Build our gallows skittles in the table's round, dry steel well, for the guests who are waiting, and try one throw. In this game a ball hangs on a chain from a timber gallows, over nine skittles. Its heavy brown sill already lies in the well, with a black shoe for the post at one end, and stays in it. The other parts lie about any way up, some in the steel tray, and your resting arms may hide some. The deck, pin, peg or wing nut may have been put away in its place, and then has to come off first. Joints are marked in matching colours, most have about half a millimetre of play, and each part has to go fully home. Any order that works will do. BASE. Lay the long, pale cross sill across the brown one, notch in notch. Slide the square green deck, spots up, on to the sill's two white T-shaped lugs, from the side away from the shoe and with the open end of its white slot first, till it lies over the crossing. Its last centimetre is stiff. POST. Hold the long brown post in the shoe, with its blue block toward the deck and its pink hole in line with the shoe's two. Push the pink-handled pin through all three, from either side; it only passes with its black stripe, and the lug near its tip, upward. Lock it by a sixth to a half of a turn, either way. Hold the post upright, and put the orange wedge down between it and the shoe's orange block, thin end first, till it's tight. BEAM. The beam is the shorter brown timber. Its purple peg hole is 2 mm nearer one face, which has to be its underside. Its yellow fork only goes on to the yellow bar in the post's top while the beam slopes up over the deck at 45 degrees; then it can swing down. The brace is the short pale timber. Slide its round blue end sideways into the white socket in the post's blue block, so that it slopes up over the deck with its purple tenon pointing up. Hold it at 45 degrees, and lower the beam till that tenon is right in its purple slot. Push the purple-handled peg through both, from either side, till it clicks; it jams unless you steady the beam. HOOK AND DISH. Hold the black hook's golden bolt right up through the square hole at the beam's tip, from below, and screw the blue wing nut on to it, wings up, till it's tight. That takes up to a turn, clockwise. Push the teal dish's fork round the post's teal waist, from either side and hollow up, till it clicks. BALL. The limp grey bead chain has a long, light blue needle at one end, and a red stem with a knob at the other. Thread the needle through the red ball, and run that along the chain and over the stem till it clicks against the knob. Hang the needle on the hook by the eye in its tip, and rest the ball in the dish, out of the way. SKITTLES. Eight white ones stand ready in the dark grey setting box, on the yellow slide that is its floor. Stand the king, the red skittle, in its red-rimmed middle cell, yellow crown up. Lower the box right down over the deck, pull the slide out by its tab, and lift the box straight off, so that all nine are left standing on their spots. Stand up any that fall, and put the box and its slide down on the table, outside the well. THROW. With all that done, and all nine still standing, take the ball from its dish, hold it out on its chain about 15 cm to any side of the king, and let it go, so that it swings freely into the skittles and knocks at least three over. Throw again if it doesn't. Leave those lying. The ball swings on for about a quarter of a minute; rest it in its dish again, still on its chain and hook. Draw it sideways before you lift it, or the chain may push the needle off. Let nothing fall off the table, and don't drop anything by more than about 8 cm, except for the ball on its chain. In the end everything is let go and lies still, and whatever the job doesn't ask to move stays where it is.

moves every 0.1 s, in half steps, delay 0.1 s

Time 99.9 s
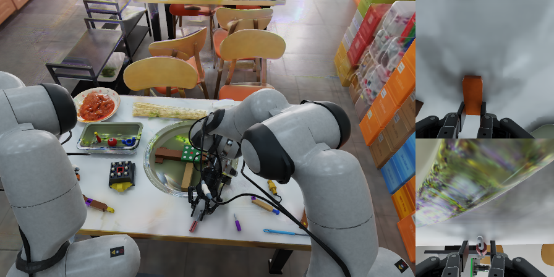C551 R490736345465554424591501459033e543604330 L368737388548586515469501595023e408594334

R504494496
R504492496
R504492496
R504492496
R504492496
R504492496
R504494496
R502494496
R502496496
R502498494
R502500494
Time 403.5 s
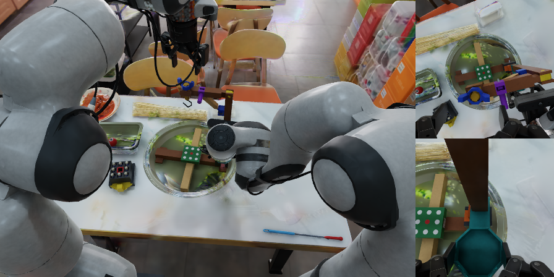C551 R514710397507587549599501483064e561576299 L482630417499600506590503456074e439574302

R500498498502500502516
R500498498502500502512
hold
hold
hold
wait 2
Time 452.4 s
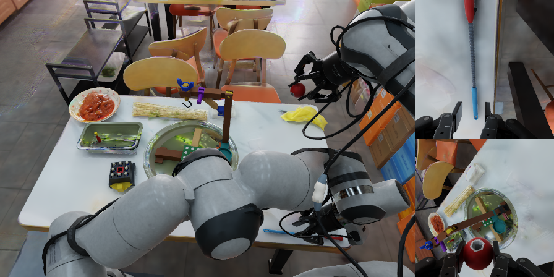C551 R559625389456582536558556441040e578576244 L572729331449586506487499401035e502619305

L504528504
L504532504
L506526502
L508522503
L510518503
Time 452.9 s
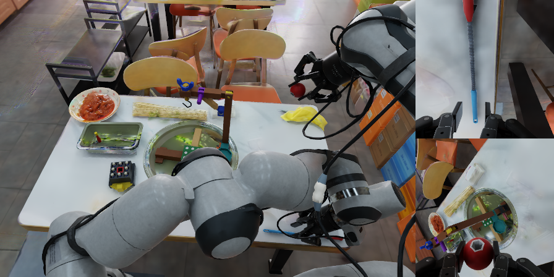C551 R559625389456582536558556441040e578576244 L571732331449586506487499401035e502619306

L510516503
L510516503
L510514503
L508512503
L506506502
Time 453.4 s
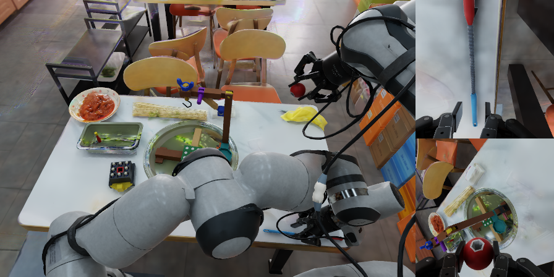C551 R559625389456582536558556441040e578576244 L572733332450586506488499401035e502620306

L506502502
L508498503
L506496502
L504496502
hold
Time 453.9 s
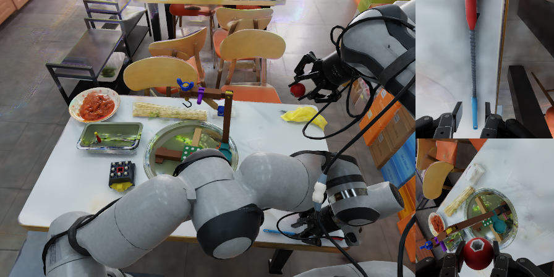C551 R559625389456582536558556441040e578576244 L573734332450587506488500401035e503621306

hold
L496500500
L496500500
L496498500
hold
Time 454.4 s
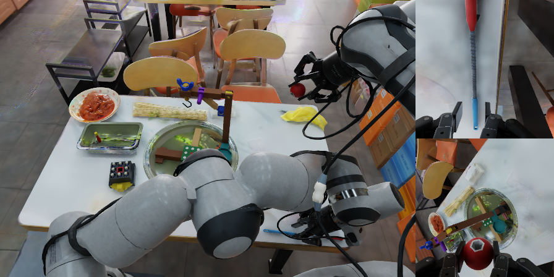C551 R559625389456582536558556441040e578576244 L573734332450586506488500401035e503621306

hold
L498504500
L496510500
L494516500
L494520500
L496518500
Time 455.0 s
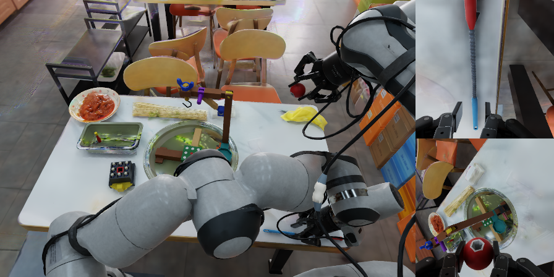C551 R559625388456582536558556441040e578576244 L572735332449586506488499401035e503622306

L498514500
L500508500
L502504502
L502504502
L502504502
hold
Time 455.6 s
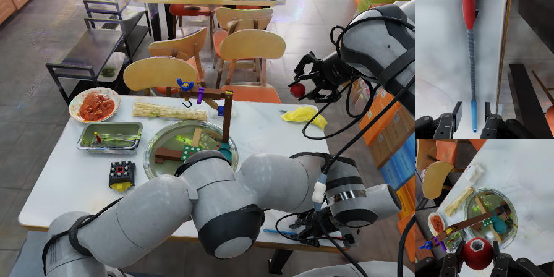C551 R559625388456582536558556441040e578576244 L572736332449586506488499401035e503622306

hold
L496502498
L496500498
L496498500
L498496500
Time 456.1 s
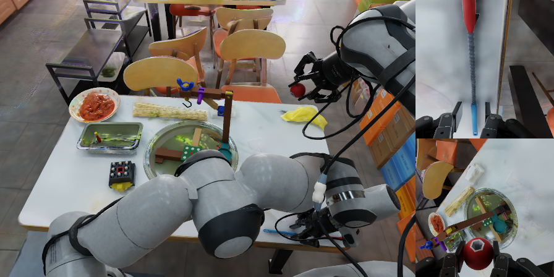C551 R559625388456582536558556441040e578576244 L572737332450586506488499401035e503622306

L498494500
L498494500
L498494500
L498494500
L498496500
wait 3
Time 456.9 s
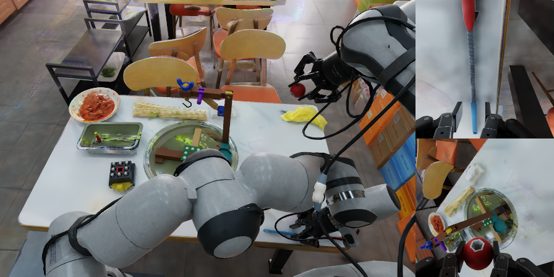C551 R559625388456582536558556441040e578576244 L572736332450586506488500401035e503622306

hold
L500500500500498500465
L502500502500498498465
L502500502500498500467
L500500500500500500482
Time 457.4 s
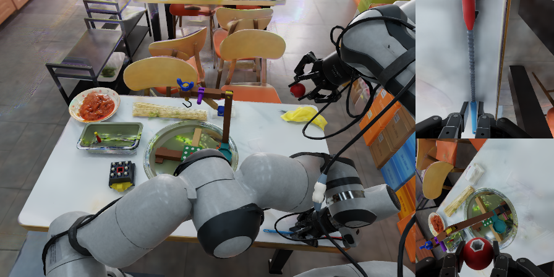C551 R559625388456582536558556441040e578576244 L572737332450586506488500401008e503621306

L500500500500500500492
L500500500500500500492
L500500500500500500492
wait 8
L500490500
L500478500
L500462498
L498448498
L494434498
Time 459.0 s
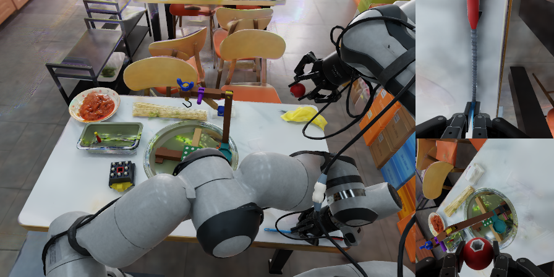C551 R559625388456582536558556441040e578576244 L573733333451587506488501401008e502619306

L492424495
L474448498498484502492
L458474501498468502492
L444498504498454502492
L437510507498446504492
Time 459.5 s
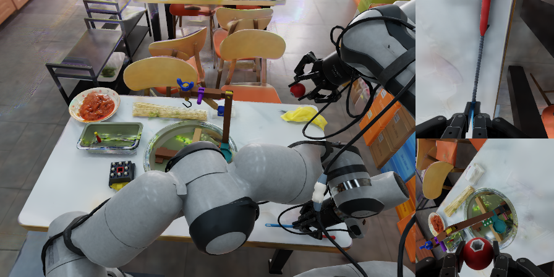C551 R559625388456582536558556441040e578576244 L569725334450587503500503400008e499614307

L439512507498444502492
L445510506498444500492
L450504502498444498492
L450500500496444496492
L450496498496444496492
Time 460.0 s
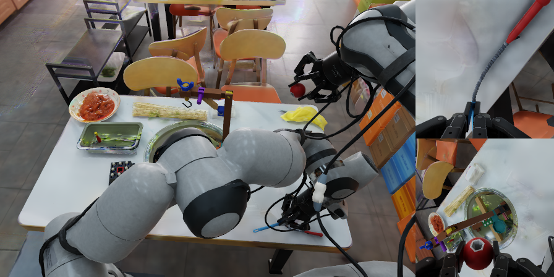C551 R559625388456582536558556441040e578576244 L559727337452586485534503406008e493609312

L448494496496444496492
L448490496496444496492
L448490494496444496492
L450488494496444496492
L450486494496444496492
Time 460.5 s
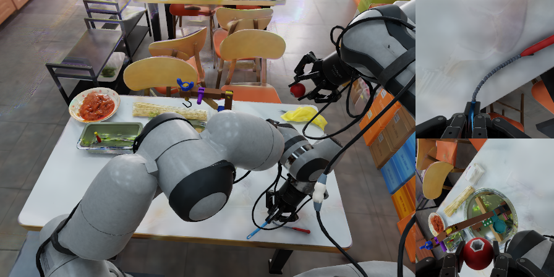C551 R559625389456582536558556441040e578576244 L549727339461587469565502424008e486602315

L450484494496444496492
L452482492494444494492
L452480492494444494492
L452478492494444494492
L452476492494444494492
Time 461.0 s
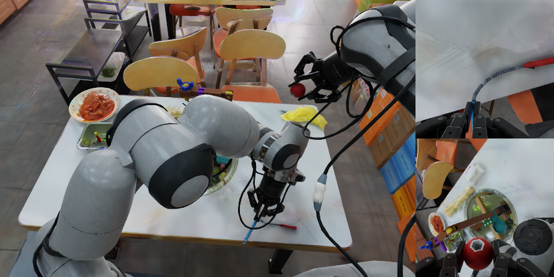C551 R559625389456582536558556441040e578576244 L539726340477586455588499452008e476594316

L452474492494444494492
L452470492495444492492
L452468494495444492492
L452466494495444492492
L452464494494444494492
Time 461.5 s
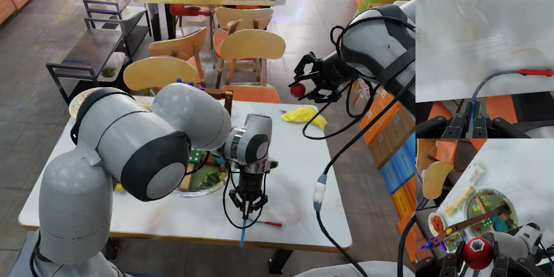C551 R559625389456582536558556441040e578576244 L529723340497585448599494485008e465586314

L452464494492444493492
L452462494493446491492
L456462495493448491492
L460462495492454493492
L470464496494460494492
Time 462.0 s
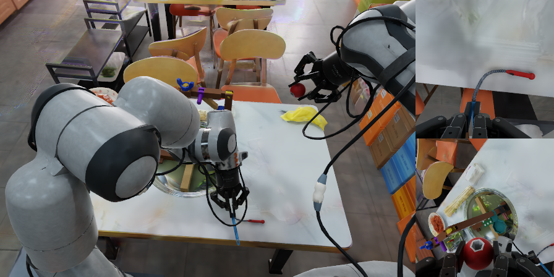C551 R559625389456582536558556441040e578576244 L517718340519582446597492522008e454579309

L488470499496474494492
L496474500496478494492
L500476502496482496492
L500478504496482496492
L500478504498482496492
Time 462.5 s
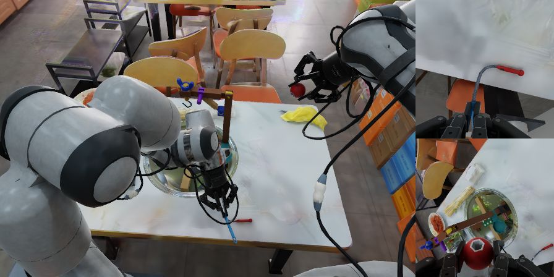C551 R559625389456582536558556441040e578576244 L513716339527580446594492534008e449576305

L500476504498482494492
L500474504498482494492
L500474504498484494492
L506476506498488494492
L509480507500492496492
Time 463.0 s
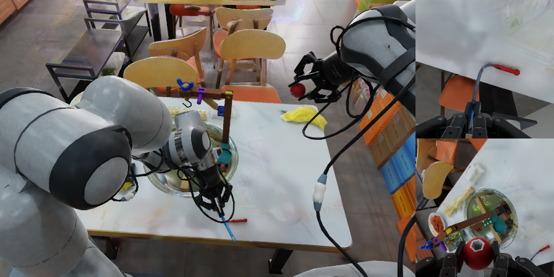C551 R559625389456582536558556441040e578576244 L510715339532579447590492542008e447575303

L515482507500496496492
L517482507
L517484507
L517484507
L517484507
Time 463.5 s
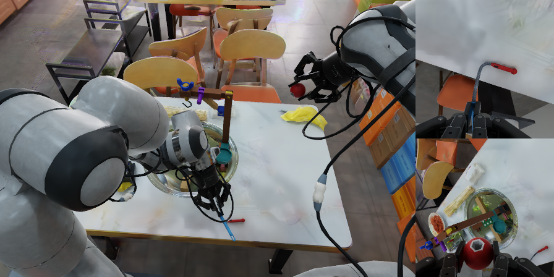C551 R559625389456582536558556441040e578576244 L510714339533579448590491543008e446575303

L514488505
L512492503
L508496501
L506500498
L504500496
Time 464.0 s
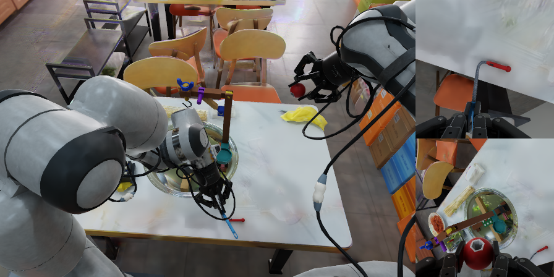C551 R559625389456582536558556441040e578576244 L511713340534579449589490544008e445575302

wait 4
L500504502
L500504502
L500504502
L500504502
L500504502
L500504502
hold
hold
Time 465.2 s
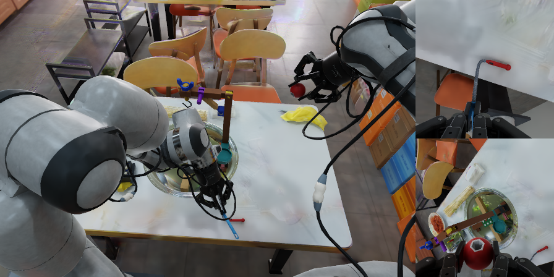C551 R559625389456582536558556441040e578576244 L512712339534578448590490543008e445575302

L480492500496484498492
L460480501490468497492
L440470499486456495492
L422460494484450495492
L417448487485448493492
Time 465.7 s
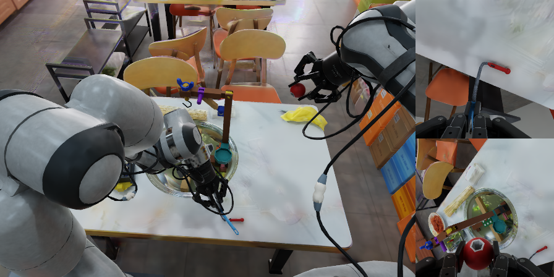C551 R559625389456582536558556441040e578576244 L506711342545574450579494562008e441574300

L419440482485448493492
L421436480483448493492
L423436478481448492492
L425438478479450492492
L425440480477450492492
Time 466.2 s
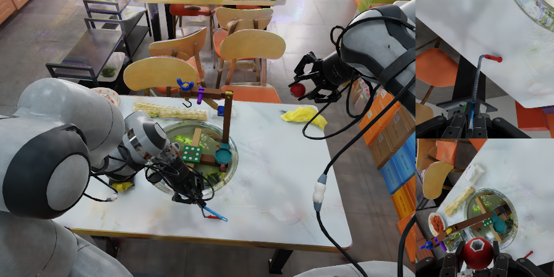C551 R559625389456582536558556441040e579576244 L493704342561566456558501582008e433572293

R481520488502496502490 L435448481479456492492
R460540477506494506490 L441454481481462492492
R442558467507492511490 L449458480482468495492
R446548470507492511490 L462468479488478497492
R443544463509490513490 L462470479486482499492
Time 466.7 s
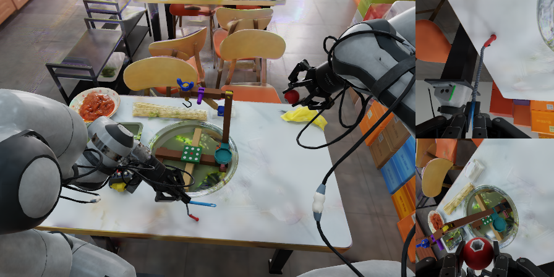C551 R554632386454581536557558442040e580577241 L483697343574557464536512593008e426571285

R439540461511488515490 L458470479484482499492
R431544456513486515490 L452468478482478499492
R445534464511488513490 L458472479486482499492
R441532461513488515490 L458472479486482497492
R435528459515486517490 L458470479484482497492
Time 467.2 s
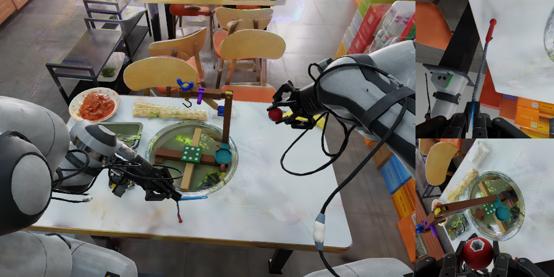C551 R544641379446576536556564448040e584580235 L476693343579552468524522595008e424571282

R428530452517484519490 L454468478480480496492
R443522461515488515490 L462472479484486499492
R437516463517486519490 L461470483484486499492
R430510466518484524490 L461468485480486498492
R418510465520482528490 L455466486476482498492
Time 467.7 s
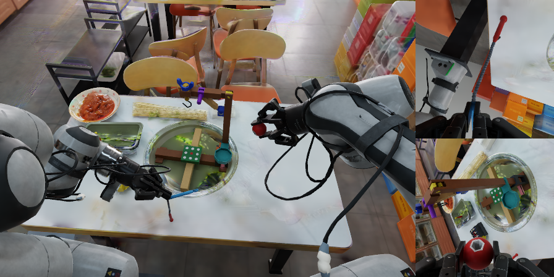C551 R530647371435566537552574458040e590584232 L469689343585545471513536593008e422571281

R440506473516486521490 L461472489484488499492
R435504485516484521490 L459474489482488499492
R426498496516484523490 L459474489480488498492
R413498503518482525490e539482563 L453472490474486498492
R431500507515486519490e524480556 L461480491480490498492
